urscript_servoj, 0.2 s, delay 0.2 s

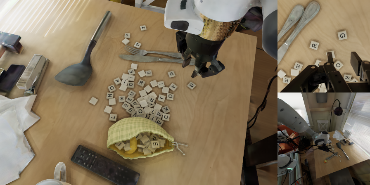R joints -1 14 -8 -135 -5 150 -44, 509 -90 98, 0 -7 -100, -64 77 -5, 34. Camera 620 214 539, 4 -45 -89, -100 -7 -1
servoj([-0.0130, 0.2526, -0.1447, -2.3543, -0.0792, 2.6207, -0.7599])
rq_move(157)

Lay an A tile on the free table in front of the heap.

servoj([-0.0822, 0.3878, -0.0763, -2.2667, -0.0094, 2.6658, -0.9547])
rq_move(154)
